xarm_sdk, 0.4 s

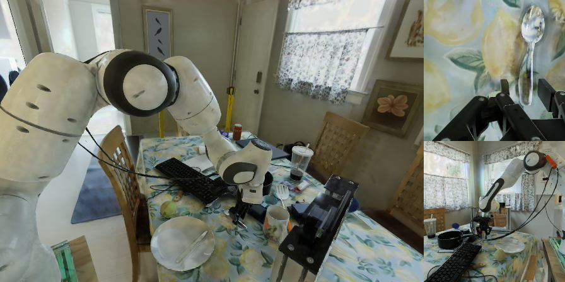R 611 -39 35, 0 13 -99, 100 7 1, 41. Camera 97 -418 635, 61 68 -40, 76 -65 6
arm.set_servo_cartesian([610.9, -39.2, 34.7, 179.4, -7.3, 93.8])
arm.set_gripper_position(393)

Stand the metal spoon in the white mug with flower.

arm.set_servo_cartesian([618.7, -42.3, 27.4, 180.3, -8.1, 93.5])
arm.set_gripper_position(385)
